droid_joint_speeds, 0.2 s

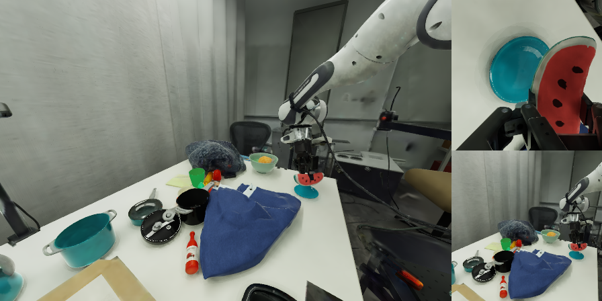R joints -10 35 -33 -102 24 103 -96, 427 -308 82, -28 37 -89, -60 65 46, 46. Camera 429 357 410, 50 -80 -33, -85 -53 -1

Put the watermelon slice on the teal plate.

[-0.05, 0.09, 0.06, 0.02, 0.03, 0.05, -0.06, 0.93]
